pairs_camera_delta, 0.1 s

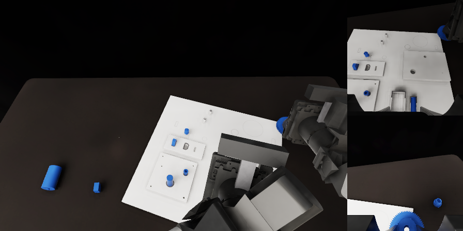R 321 29 562, 15 -42 89, 98 15 -9, 30. L 117 152 431, 24 -20 95, 96 21 -20, 50. Camera 559, -1 -59 -80

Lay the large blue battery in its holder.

R: position x=-41 y=-18 z=-4 rotation rx=+4.3 ry=-2.0 rz=-3.3 grip=-30 | L: position x=-32 y=+2 z=-5 rotation rx=-1.1 ry=-1.3 rz=-0.7 grip=-1
